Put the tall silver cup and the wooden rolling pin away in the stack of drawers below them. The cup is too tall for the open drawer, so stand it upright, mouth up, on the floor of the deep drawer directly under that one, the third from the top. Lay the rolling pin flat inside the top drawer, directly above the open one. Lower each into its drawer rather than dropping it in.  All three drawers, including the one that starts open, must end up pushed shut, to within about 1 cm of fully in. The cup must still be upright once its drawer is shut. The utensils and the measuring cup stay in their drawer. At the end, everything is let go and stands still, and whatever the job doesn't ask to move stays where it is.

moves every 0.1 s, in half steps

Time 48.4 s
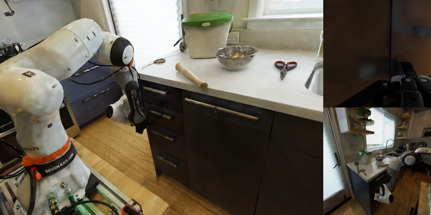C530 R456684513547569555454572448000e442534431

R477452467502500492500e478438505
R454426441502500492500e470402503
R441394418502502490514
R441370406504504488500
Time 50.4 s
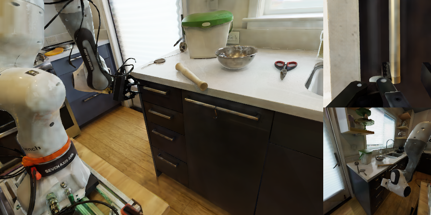C530 R459609494575545548469589466038e423475407

R510494488
R504498490
R504498492
R506496494
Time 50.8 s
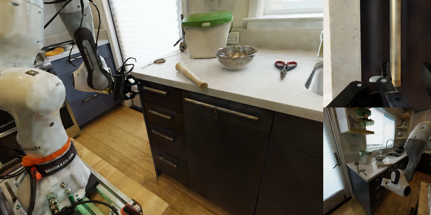C530 R459609493575545548470589465038e423475407

R506496494
R504496496
R502496496
hold
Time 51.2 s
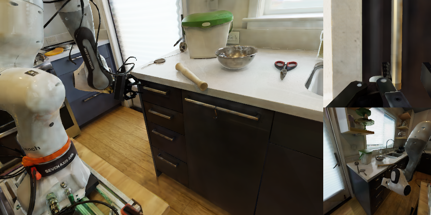C530 R460608493575545548470588464038e423475406

hold
hold
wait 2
R510508508
R521516517
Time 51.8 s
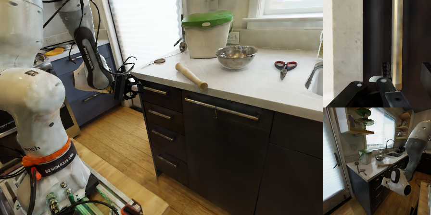C530 R460608492575545548470588464038e423474406

R531522523
R539530531
R539536537
R537540539
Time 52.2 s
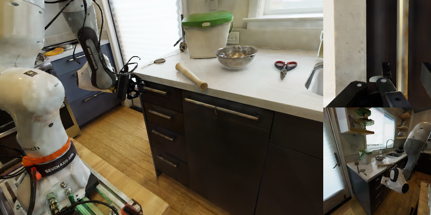C530 R464608493576545547470588464038e425475406

R533540537
R529538537
R521532533
R515528526
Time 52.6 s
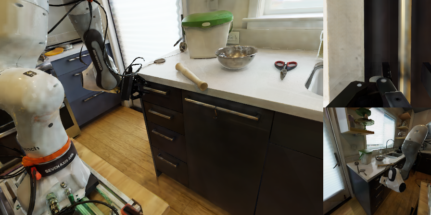C530 R468611495576545546469588464038e427478408

R509524522500496500462
R507522520500496500462
R505520520500496500465
R505520520500498500475
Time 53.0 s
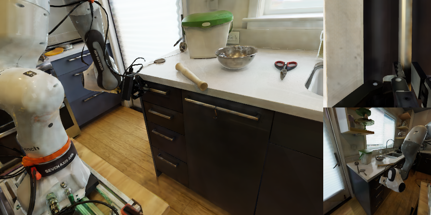C530 R468612496576545547470588464015e427478409

R505518516500498500485
R504514512500498502486e506512512
R504514512500498502486
R504514512
R504514512
R504514512
R504514512
R486512494
R471510475496498504490
R451510452490498510490
R430510430481498517490
R415512411475498521490
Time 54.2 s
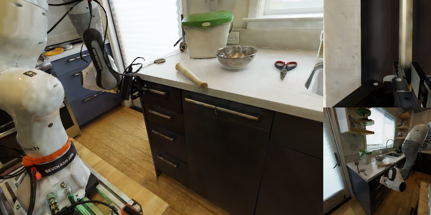C530 R466612494575549545467586461014e426476407

R403512397471498527490
R399512391469498529490
R401514395469498529490
R401514395469498529490
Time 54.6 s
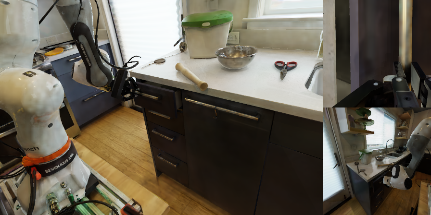C530 R456612483568562538458576451014e423470400

R401516395467498529490
R405516397469500529490
R403516395469500529490
R401518393469498531490
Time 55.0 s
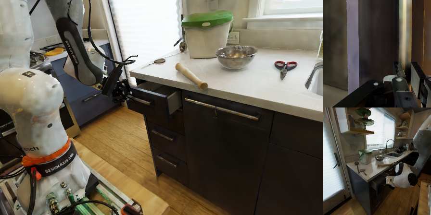C530 R447612472560575528450563441014e419465393

R403518393469498531490
R401518393473498527490
R401518391475498523490
R399518389479500519490
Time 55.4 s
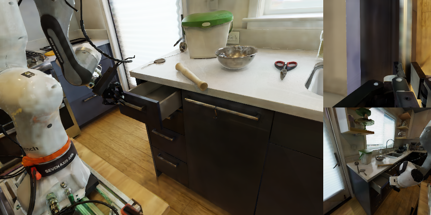C530 R437612462552583519444550434014e414462386

R417518407483500517490
R419518409488500514490
R425518416492500510490
R427518420494500508490
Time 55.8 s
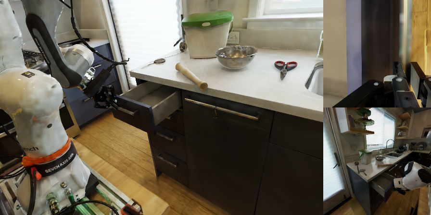C530 R430612453549586516442545432014e410460381

R430518424494500508490
R436518430496500506490
R442518436496502506490
R448518442496502506490
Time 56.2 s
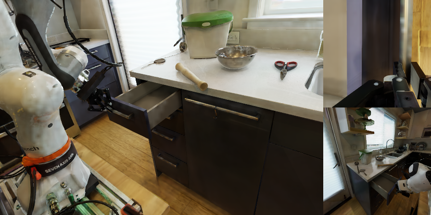C530 R425612448548586516443545431014e407458377

R452518446496502506490
R454518451496502506490
R455518453496502506490
R463518461498502506490
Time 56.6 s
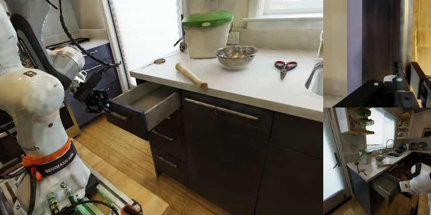C530 R423612445548586516443544431014e406458375

R471518471498502506490
R475518473498502506490
R475518473498502506490
R475518473498502506490
R475518473498502506490
R475518473498502506490
R475518473498502506490
R475518473498502506490
R475518473498502506490
R475518473498502506490
R475518473498502506490
R475518473498502506490
R475518473498502506490
R475518473498502506490
R500500500500500500490
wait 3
R500500500500500500514
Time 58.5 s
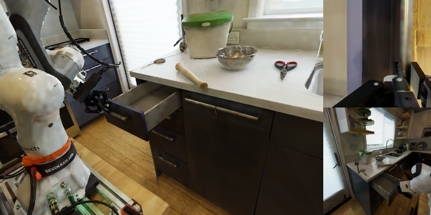C530 R423612445548586516443544431014e405458375

R500500500500500500513
R500500500500500500513
R502500498500500500505
R504500498
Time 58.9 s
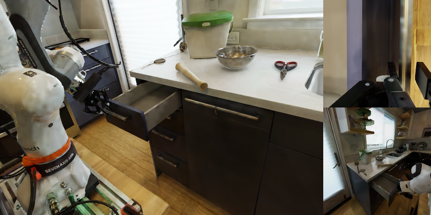C530 R423612445547587516443544431027e405458375

R504500498
hold
hold
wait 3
R486478494498500502500
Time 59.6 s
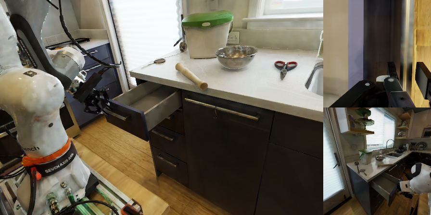C530 R423612445547587516443544431027e405458375

R476456489496502504500
R470412487490500506500
R474374485490496504500
R496342492488492504500e452500296
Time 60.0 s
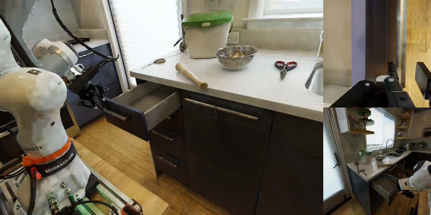C530 R418603446542590509441536428027e401457364

R516324495488490502500
R548342512490496508506
R571366532490502512506
R581410543491510516510
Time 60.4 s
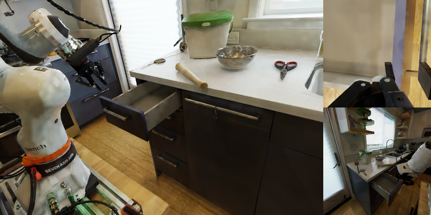C530 R425580451539592509442532425034e399457344

R579448549489514516506
R575474548489516516500
R555492538490514512500
R559498538490514514506
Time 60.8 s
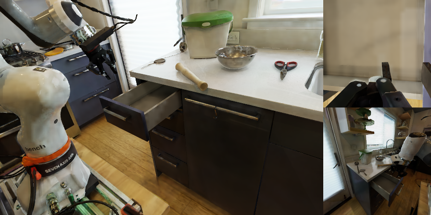C530 R435573457535594507437529428039e402457347

R565498536490516514506
R577492538491518516500
R565494530492514514500
R569496524494514514505
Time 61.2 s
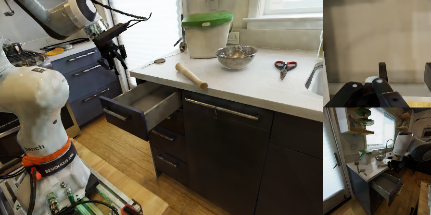C530 R446571463529596504430524433046e406456355

R571498520494516514505
R581498519493518516500
R568498514494516514500
R570502508496514514506
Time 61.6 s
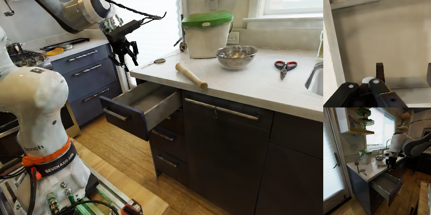C530 R458570465525597503425521438051e409456360

R572504504496516514506
R582504501497516516500
R568504500496514514500
R570504500498514514504
